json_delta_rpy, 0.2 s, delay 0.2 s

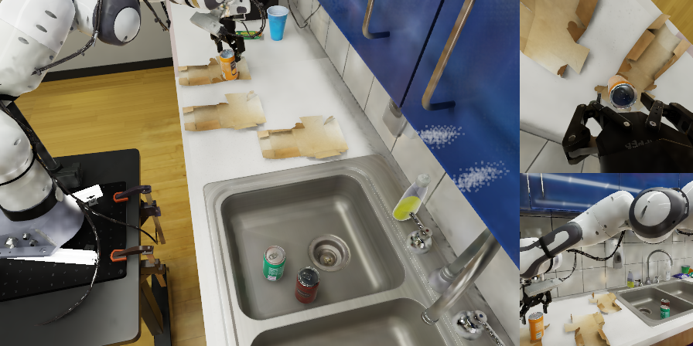R 552 561 92, 4 2 -100, -56 83 0, 88. Camera 407 -573 789, 14 62 -77, 97 -22 0

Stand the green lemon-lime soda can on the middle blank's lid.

{"arm": {"position": {"x": -0.5, "y": -0.4, "z": 4.3}}}
